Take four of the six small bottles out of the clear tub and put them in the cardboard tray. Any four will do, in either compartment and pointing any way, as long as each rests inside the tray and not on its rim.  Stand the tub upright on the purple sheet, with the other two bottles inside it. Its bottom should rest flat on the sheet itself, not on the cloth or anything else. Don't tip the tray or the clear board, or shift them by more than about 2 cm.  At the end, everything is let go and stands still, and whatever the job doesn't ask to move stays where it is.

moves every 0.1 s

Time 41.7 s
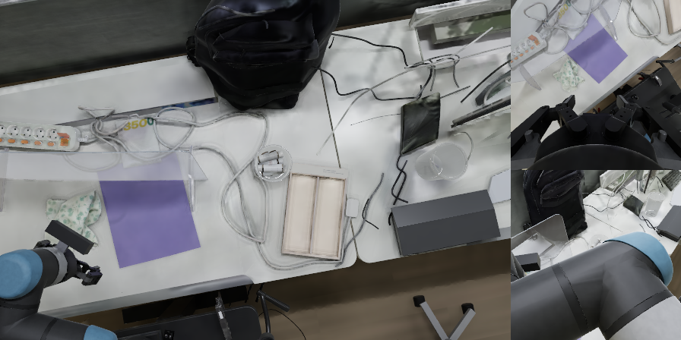C584 R399755224498600498586501449085

R506502501500502500500
R511505501500503500500
R527511503500507500494
R539516503500510499494
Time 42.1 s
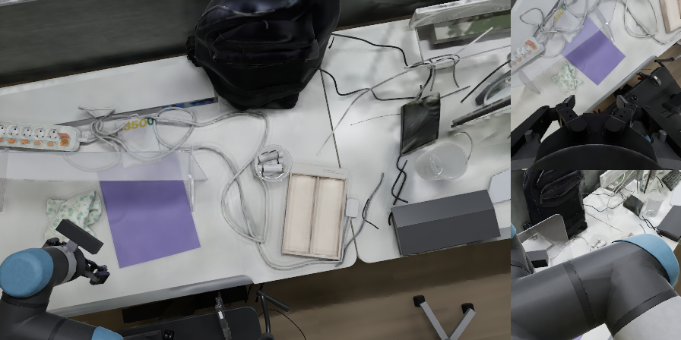C584 R403756225498600498584501446084

R556523505500515499487
R564527505500517499492
R570530506500518500485
R571530506499518500492
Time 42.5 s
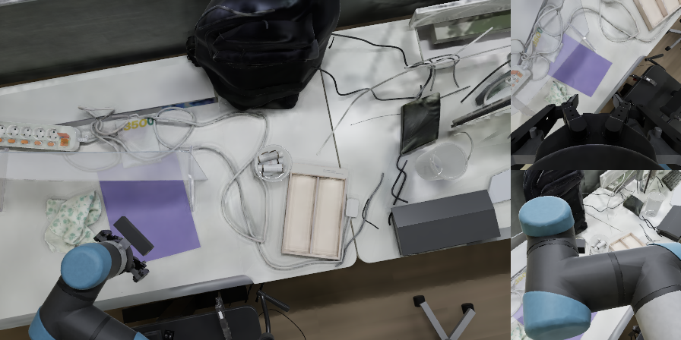C584 R429766227499600500569500427068

R571531507499519500485
R571531507499519500492
R569531510500519500486
R568532514500518500493
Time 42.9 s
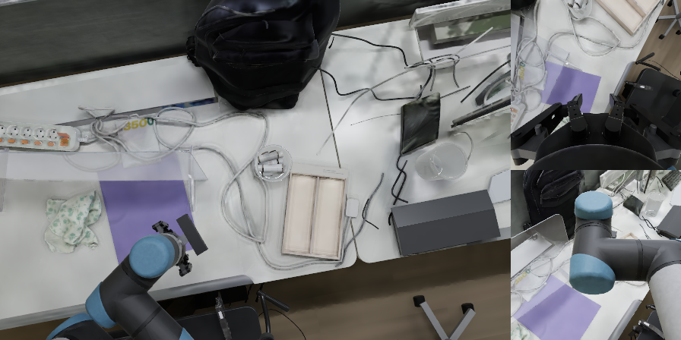C584 R455776231499600500550500413053

R565532523500518500488
R563531529500518500494
R558530538500517500490
R555530543500516500495
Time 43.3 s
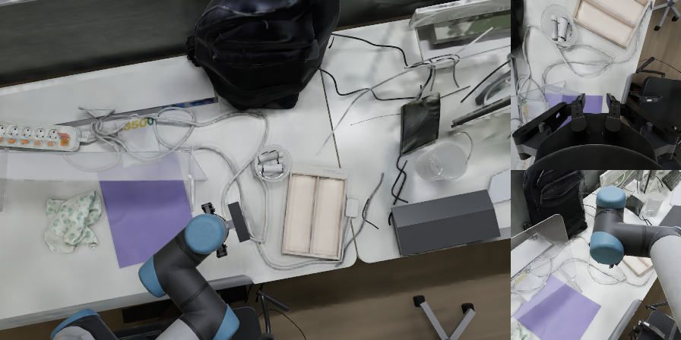C584 R478787243500600500529500404042

R548529552500514500492
R544528556499513500500
R538527560499512500494
R536527560499512500500
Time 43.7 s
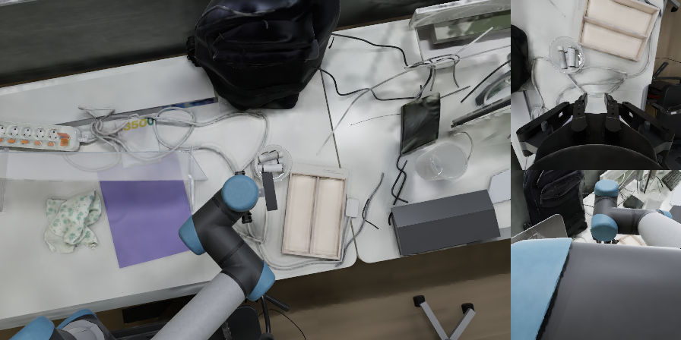C584 R494797264500600500513500401034

R532525556500511500495
R529523551500510500500
R523519541500507501500
R518516534500506501500
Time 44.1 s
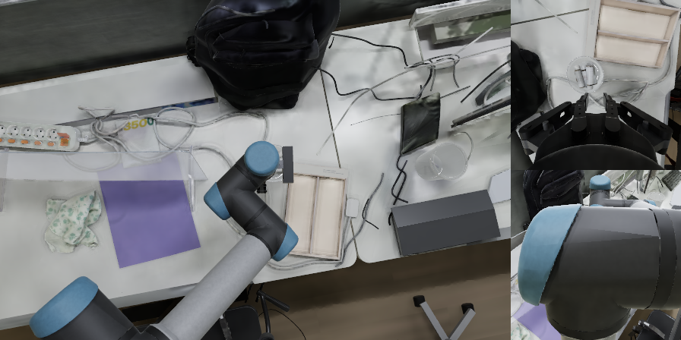C584 R505804282500600500501500400031

R511511521499504501500
R506508514
R501505505
R499504502
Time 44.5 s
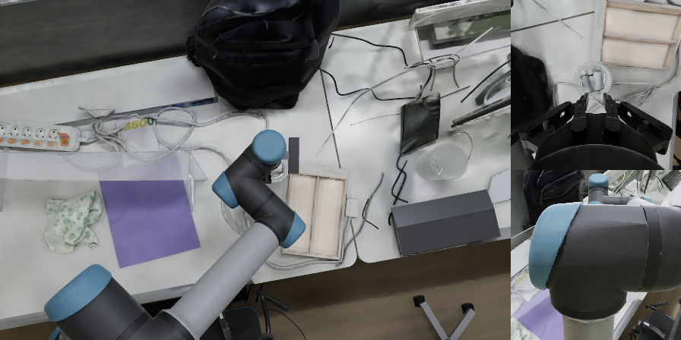C584 R508806287500600500498500400031

R498503499
R498503499
R498502499
R499502499
hold
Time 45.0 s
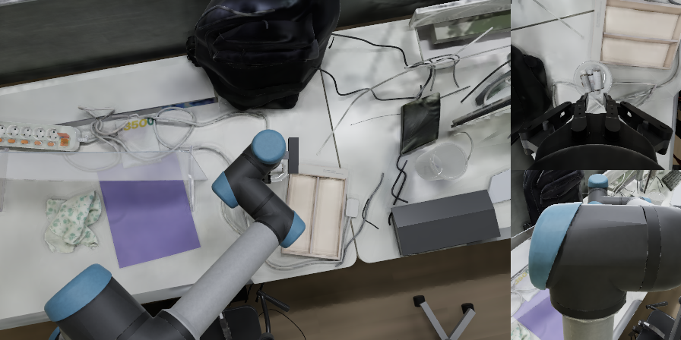C584 R508806287500600500498500400031

hold
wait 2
R503505499
R506511499
R513525498500499500500
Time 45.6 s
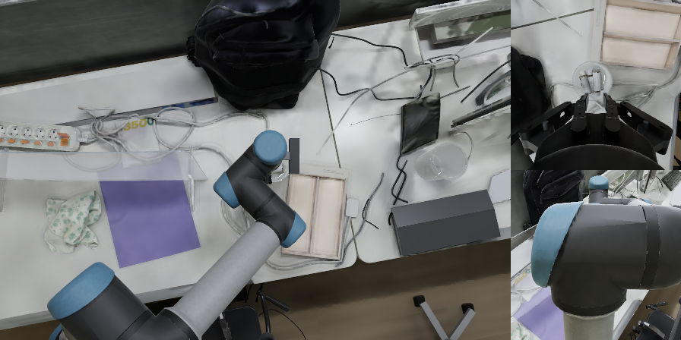C584 R509809287500600499498499400031

R518535497501498500500
R515540497
R508537498
R502527499
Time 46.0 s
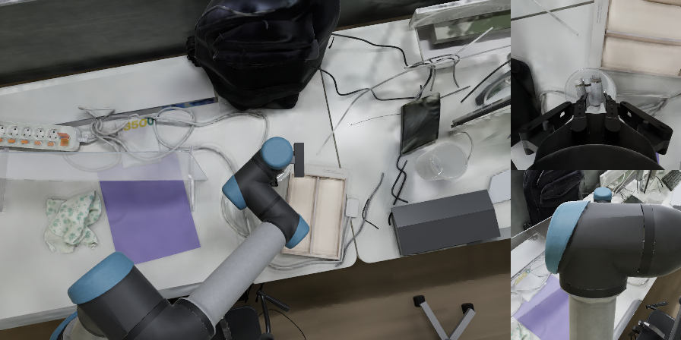C584 R513823286499600500500500400031

R502519499
R502509499
R502504500
hold
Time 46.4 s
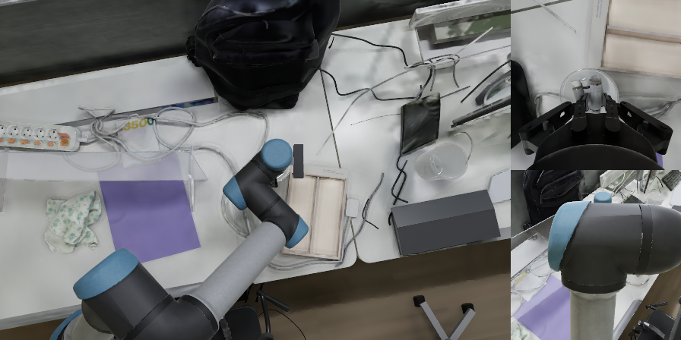C584 R513826286499600500500500400031

hold
R501499500500499499469
R501498500500499499469
R501499500500500500469
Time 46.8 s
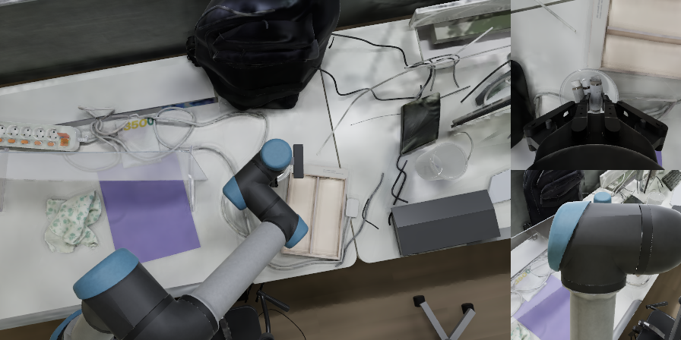C584 R513826286500600500501500400021

R501498500500500500479
R501498501500500500479
R501498501500500500479
hold
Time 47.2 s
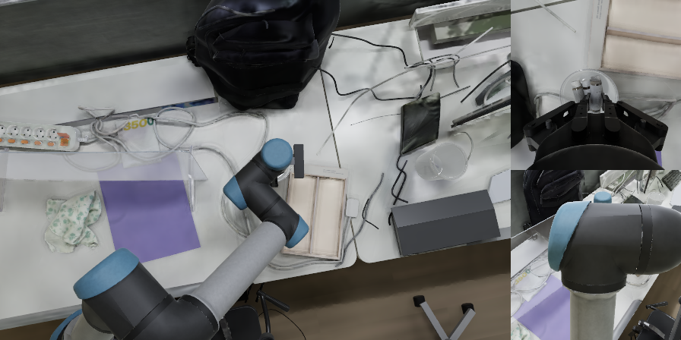C584 R513826286500600500501500400021

hold
R501493501
R501487501
R501471502
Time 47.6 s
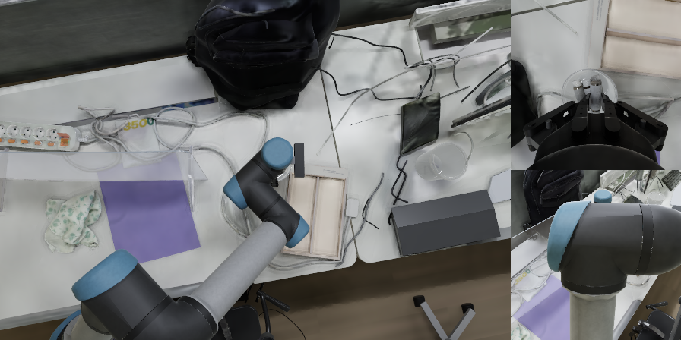C584 R513823286499600499501499400021

R502459503
R510457500500493499490
R517465497501487499490
R532483488501474500490
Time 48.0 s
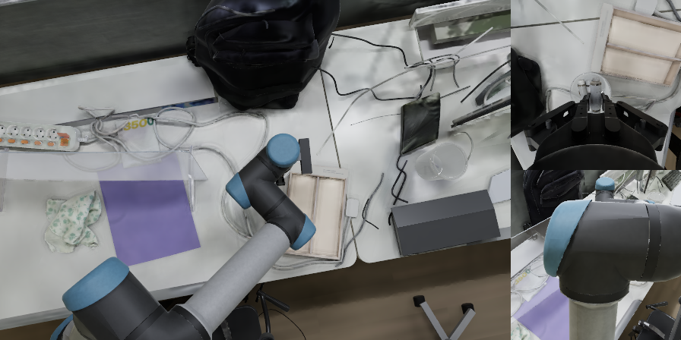C584 R516812286500600499508499400021

R543495482501466500490
R555506475500455500490
R559509474500451500490
R562511472500449500490
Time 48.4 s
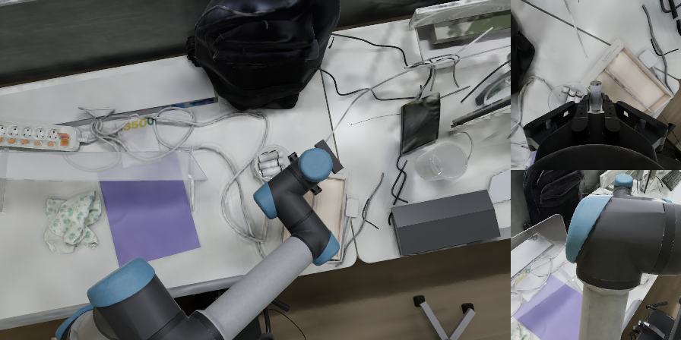C584 R534812278500600500557500418021

R562511472500450500490
R555516475500456500490
R548520478500461500490
R530532486500475500490
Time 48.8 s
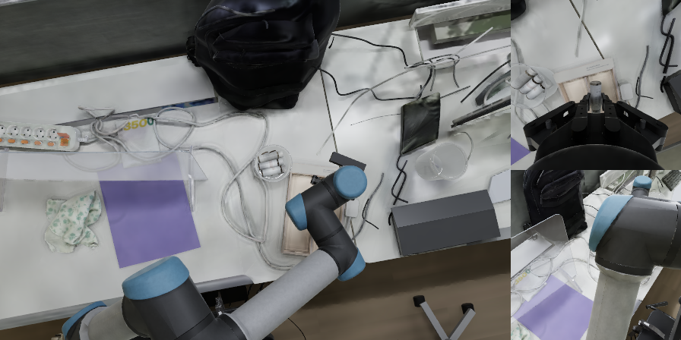C584 R556818268500600500594500467021

R518540491500485500490
R506542497500496500490
R503537498
R500528499
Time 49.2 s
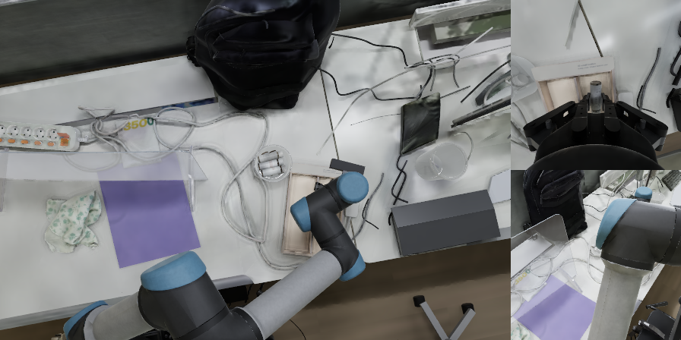C584 R559831267500600500597500475021

R500521499
R500512499
R500507499
R499503499
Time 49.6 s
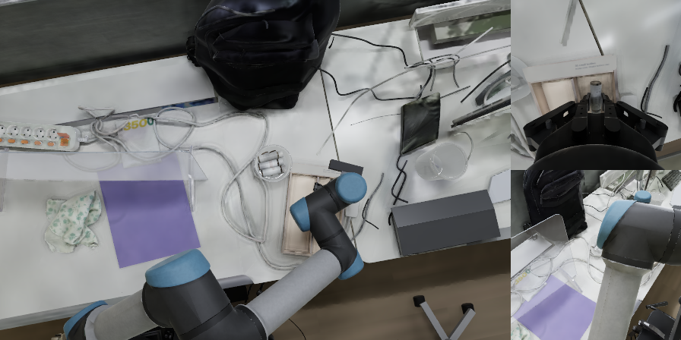C584 R559835267500600500597500475021

R500502499
R500501499500500500514
R500500499500500500507
R500500499500500500507
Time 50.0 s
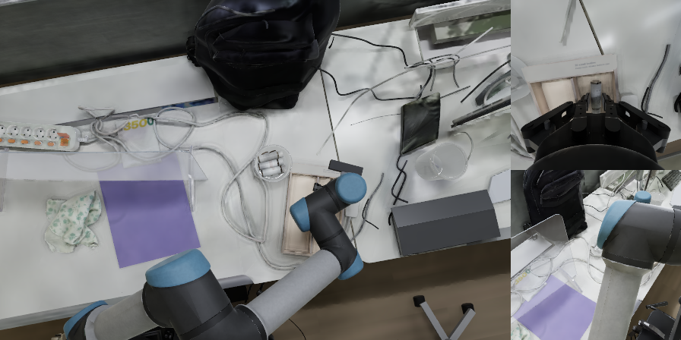C584 R559835266500600500597500475028

hold
hold
hold
hold
R500492500
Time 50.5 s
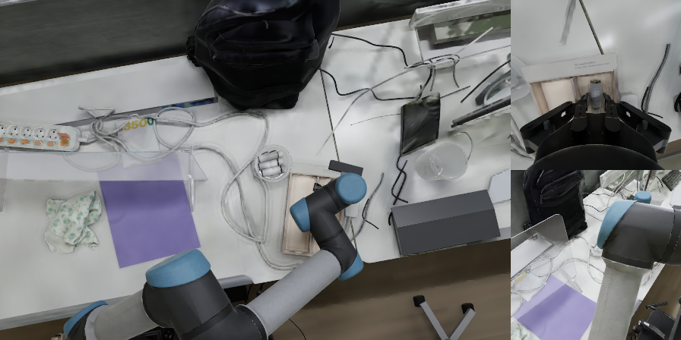C584 R559835266500600500597500475028

R500486500
R496468502
R492454504
R481445510500505500500
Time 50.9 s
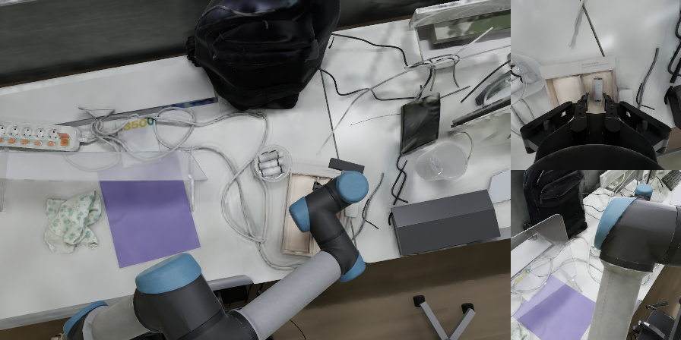C584 R556824267500600500597500474028

R472447514500510500500
R454461522500526500490
R441474527500538499490
R430486531500548499482
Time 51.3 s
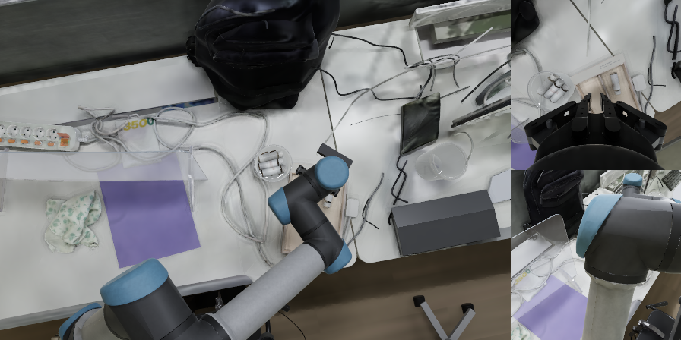C584 R539811274500600500581500442018

R429488531500548500491
R435490528500545500486
R443491526500540500494
R455493520500531499491
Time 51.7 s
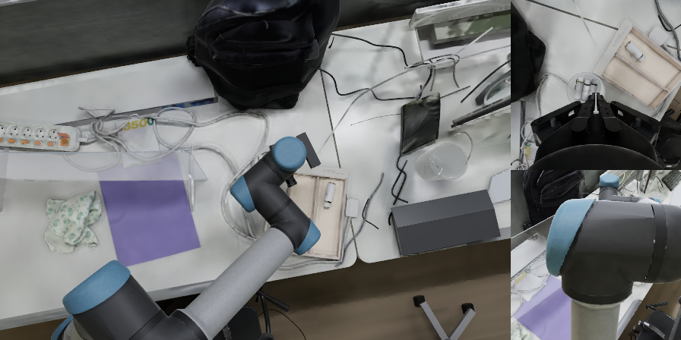C584 R517808284500600499538500408004

R462494517500525500500
R475495511500516500500
R483496508500511500500
R492498503500505499500
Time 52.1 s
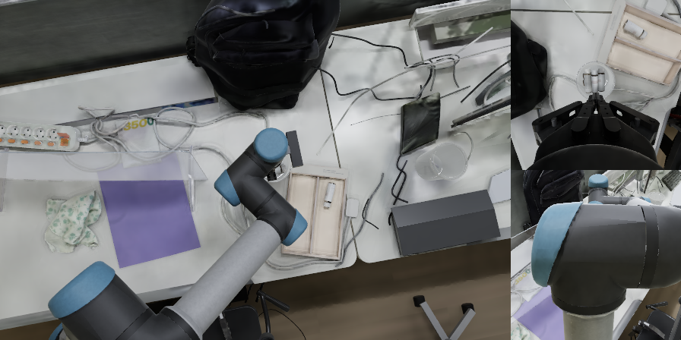C584 R508807288500600499518499402001

R495498502
R498498501
R499498501
R499498501
R499498501
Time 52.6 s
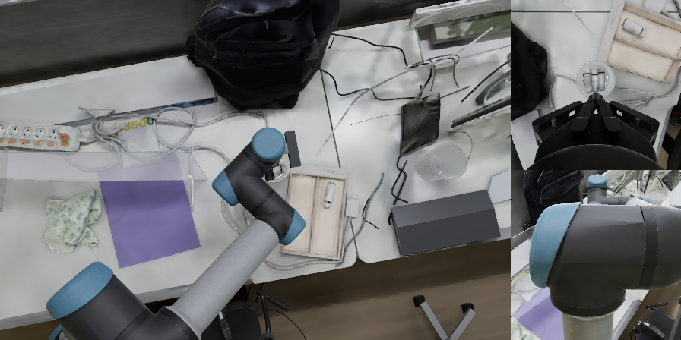C584 R508807288500600499517499401001

R499499501
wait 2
R499503500500499504499
R498507500499499507499
R496519500498499515499
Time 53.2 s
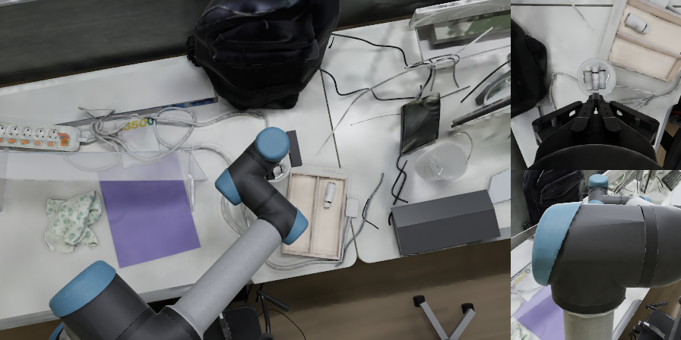C584 R507808288494600499518500402001

R495528500496499521499
R495536499496499521499
R497538499496500517499
R499536499498500509499
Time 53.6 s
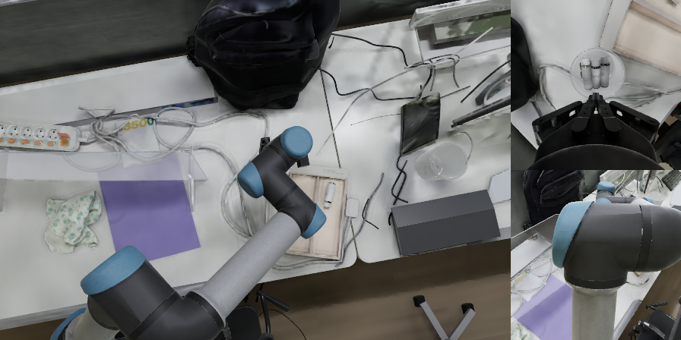C584 R505818288473596494519500402001

R500531500499500504499
R500523499
R498518499
R497514499
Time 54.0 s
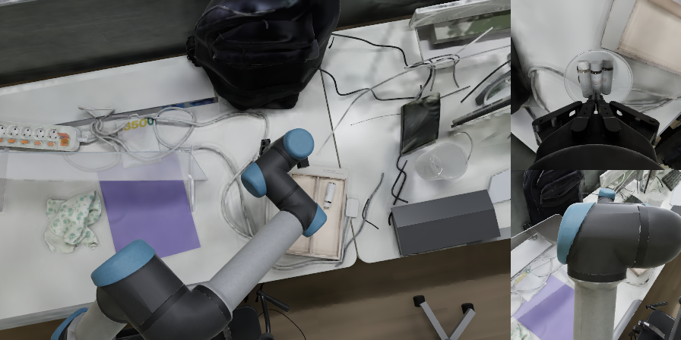C584 R504827288470595494519500402001

R497513499
R498510499
R498507499
R498506499
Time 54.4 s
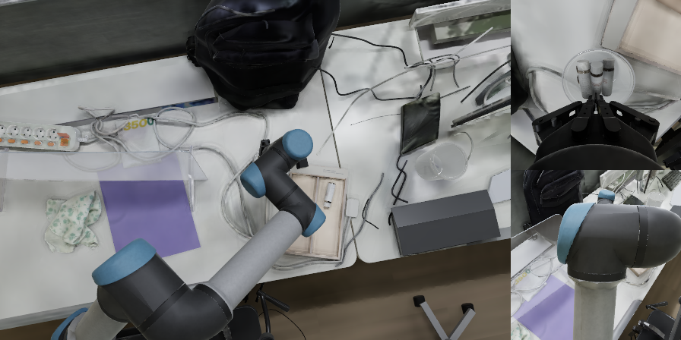C584 R504828288470595494519500402001

R498506499
R499505499
R499504499
R499503499
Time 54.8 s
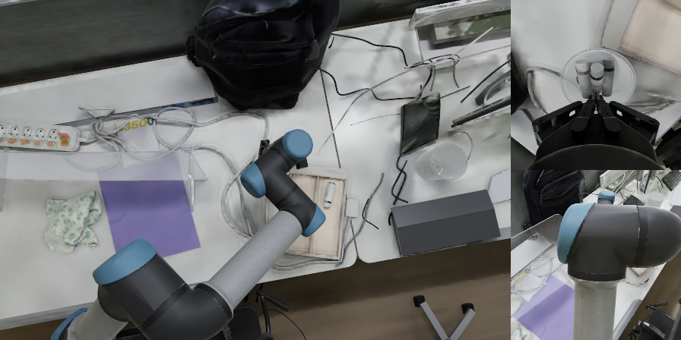C584 R504829288470595494519500402001

R499503499
R499503499
R499502499
R499502499
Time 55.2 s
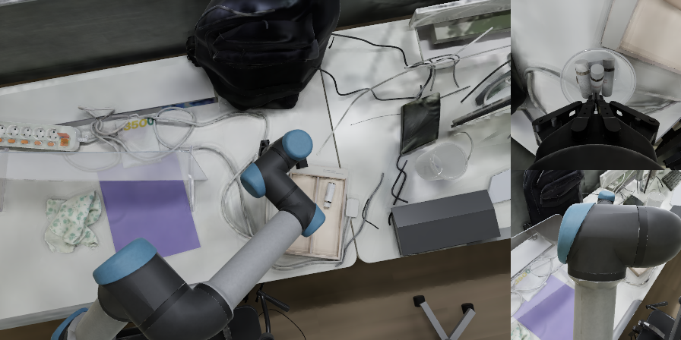C584 R504829288470595494519500402001

R499502499
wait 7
R500496500
R501491500
R504475500501500499499
R506462501501500497499
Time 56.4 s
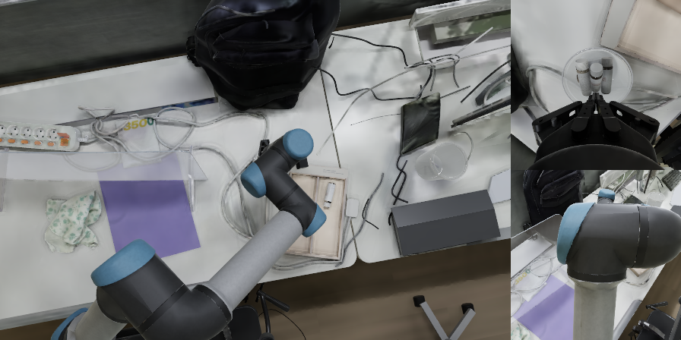C584 R504827288470595493519499402001

R508455502503500488514
R509456502504500481500
R508463502505500479520
R506468502504500482509
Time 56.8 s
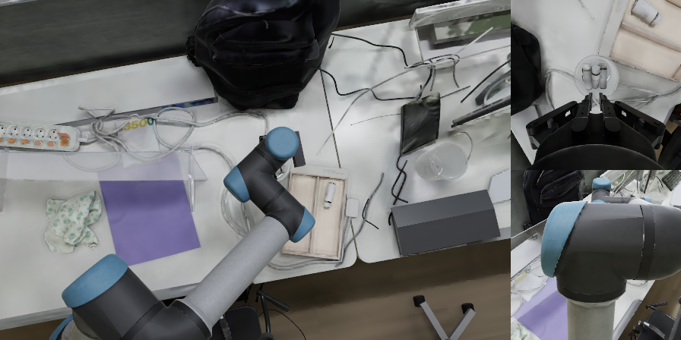C584 R506813288488599497519500402015

R503479501503500488512
R503484501502500492507
R502491501501500496506
R501493501
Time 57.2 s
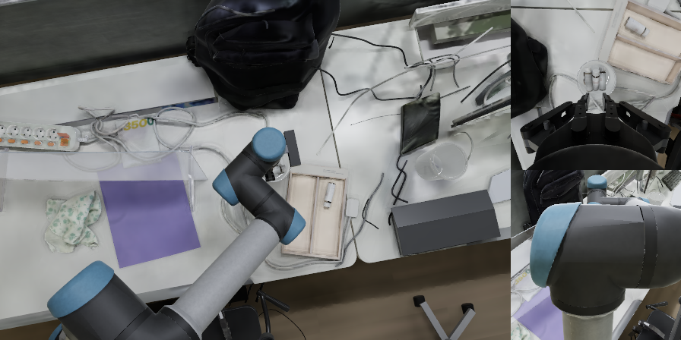C584 R507808288499600499519500402028

R501495500
R501495500
R501496500
R501497500
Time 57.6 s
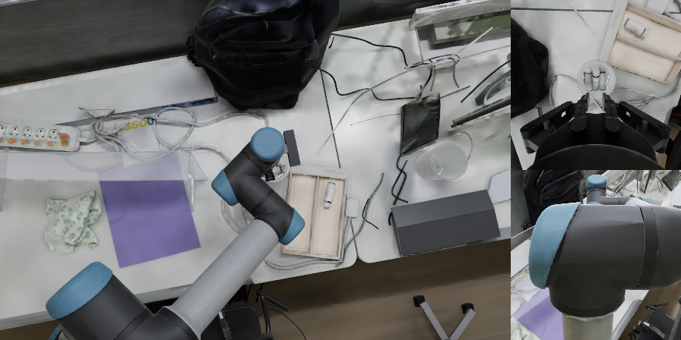C584 R507807288500600500519500402028

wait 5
R504503501501500501500
R507506501503501501500
R516514503506501501500
R522521503509501502500
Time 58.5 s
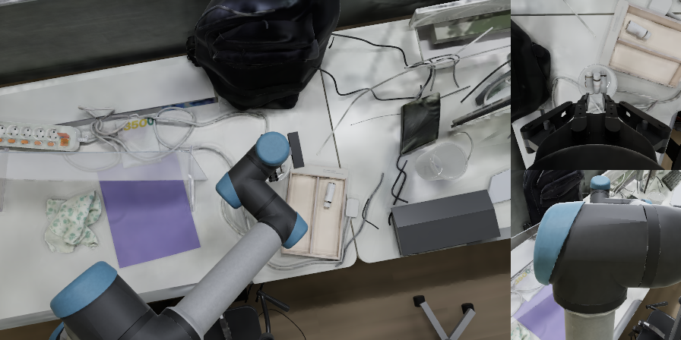C584 R511809289499600505518505402028

R526530504510501502500
R524536503510501503500
R515537501506500502500
R506534499
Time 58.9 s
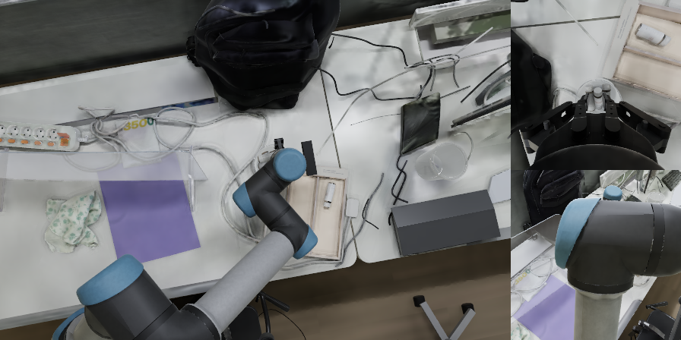C584 R519820290497599516518516403028

R500526499
R499520499
R499512499
R499508499
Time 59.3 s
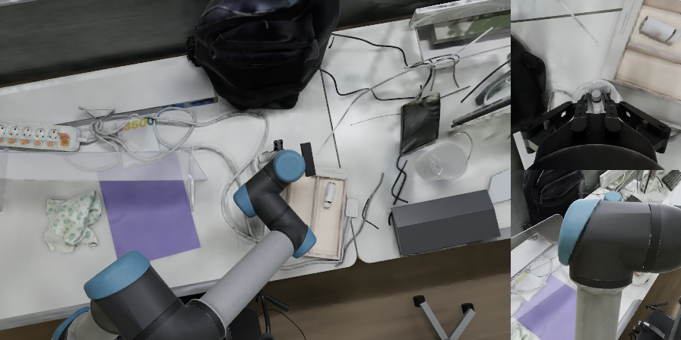C584 R519825290497599516518516403028

R499505499
R499505499
R500502500499500500472
R500501500500500500472
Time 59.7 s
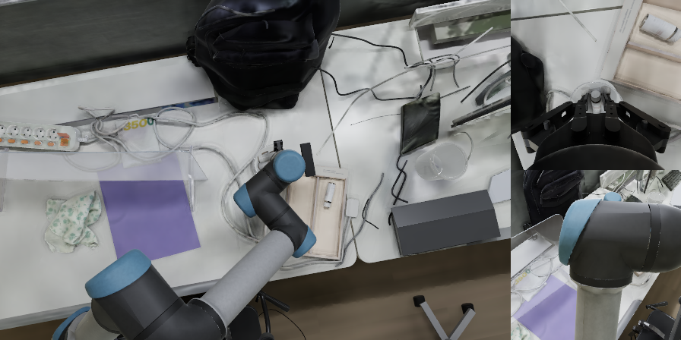C584 R518826290497599515518516403023

R500500500500500500472
R500500500500500500481
R500499500500500500481
R500499500500500500481
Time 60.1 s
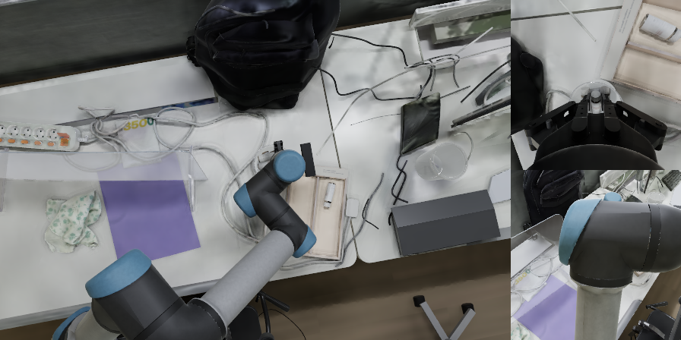C584 R518826290497599515518516403019

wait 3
R500492500
R501486500
R501467500
R502453501
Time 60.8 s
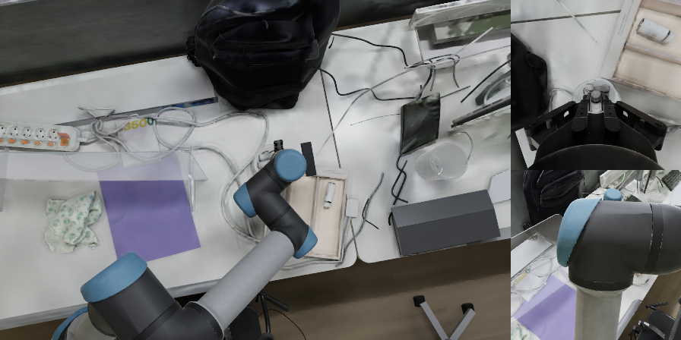C584 R518820290496599515518515403019

R504442499
R506443498500499499490
R513458488497491499490
R520473479494484498490
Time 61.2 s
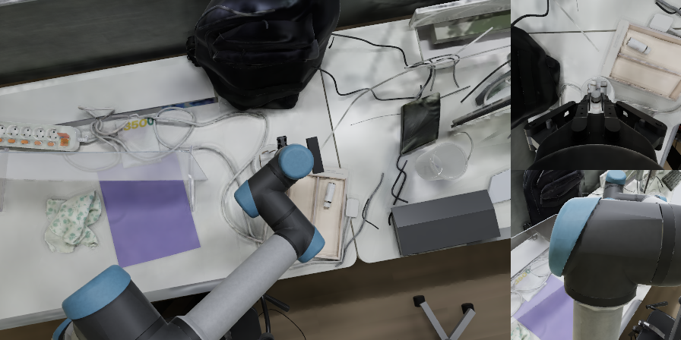C584 R521802287496599512524513404019

R532493463490473498490
R540502454488467498490
R548510444485459501490
R551512441484457503490
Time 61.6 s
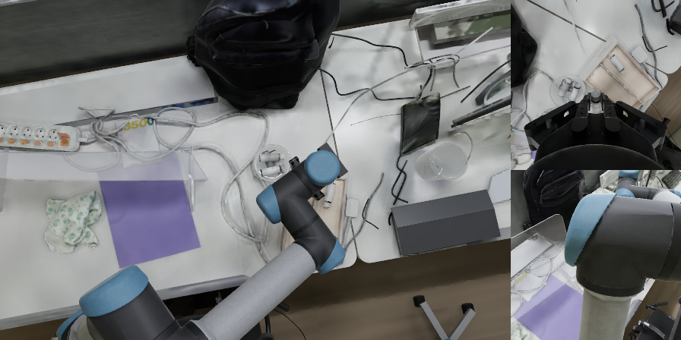C584 R535803270495600494563499423019

R551513440484457506490
R550513441485458507490
R542520450487465508490
R535527458489471508490
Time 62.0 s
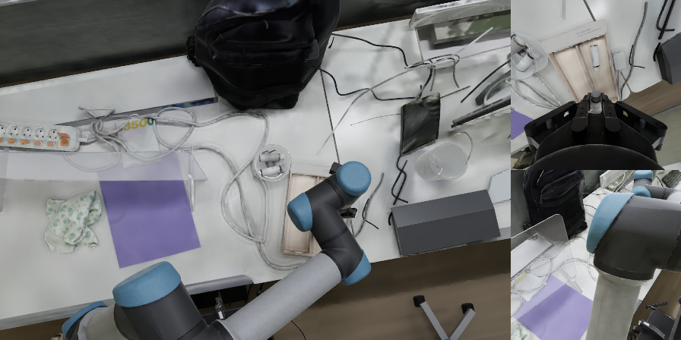C584 R552809250495596474593495464019

R520541475493483506490
R511549486496491503490
R503549496
R502542498
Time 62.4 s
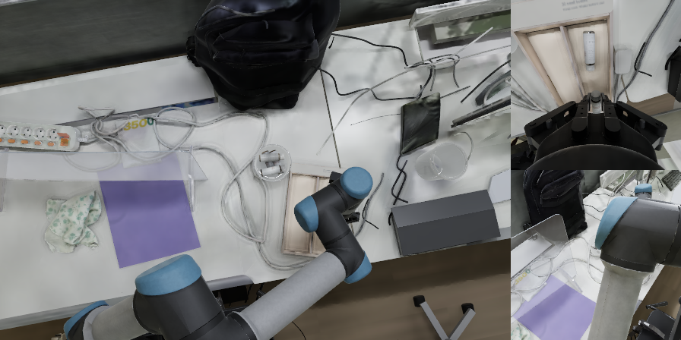C584 R556825246495595468597497475019

R500530499
R500522498
R500512498
R500507498
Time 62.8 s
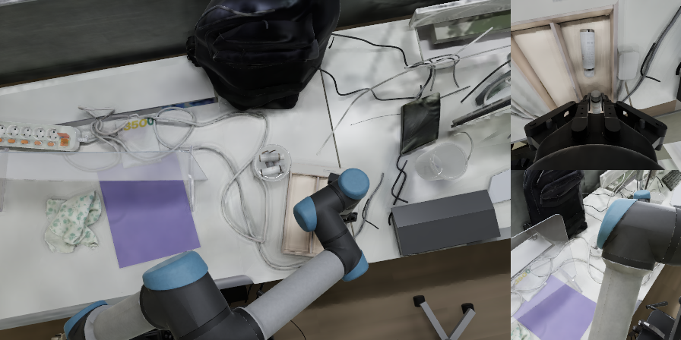C584 R556831246495595468597497475019

R499503498
R499502499
R500502499500500501514
R500500499500500500508
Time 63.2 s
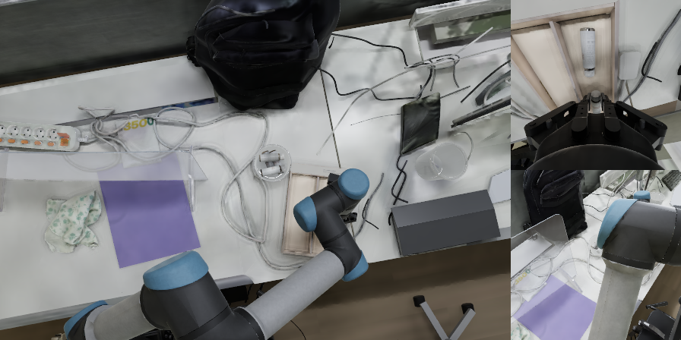C584 R556832245495595468597497475019

R500500499500500500508
hold
hold
hold
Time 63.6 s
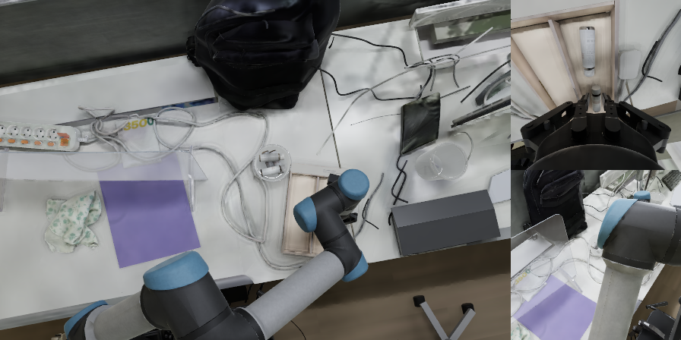C584 R556832245494595468597497475027

hold
R500493501
R500487501
R496471504
R493460508
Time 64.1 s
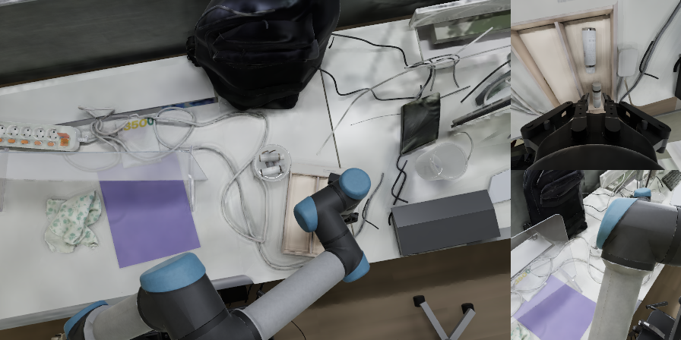C584 R556828245494595468597498475027

R483454518502504498500
R475456525503508497500
R460468537505519493500
R452479545507527491500
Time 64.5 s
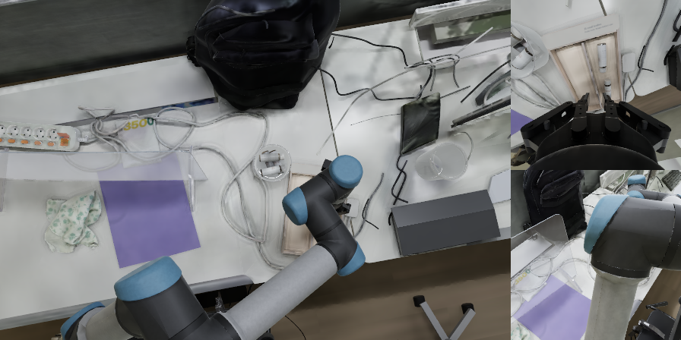C584 R545813256495596473592494460027

R445488551509535489500
R444489552510536490500
R444491551510536491500
R446492550510535493500
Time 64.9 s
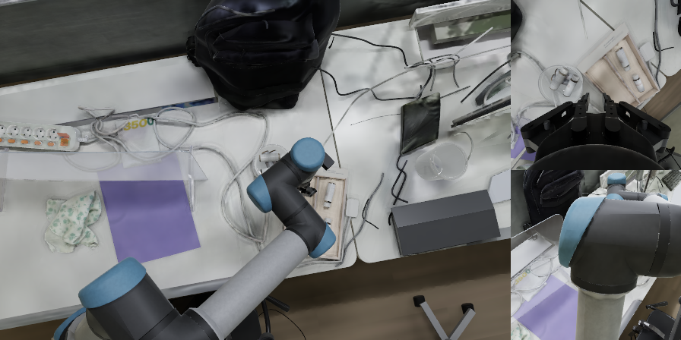C584 R527810272497599485568491427027

R452493544509532495500
R457493539508528496500
R466494530507522497500
R472495525506518498500
